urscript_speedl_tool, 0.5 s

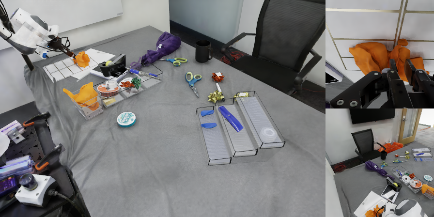R -561 582 1127, 42 85 34, -62 0 78, 19. Camera 632, -4 68 74, 100 6 0

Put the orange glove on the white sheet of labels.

speedl(in_tool([0.000, 0.003, 0.003, 0.00, 0.00, 0.00]), a=5)
rq_move(199)
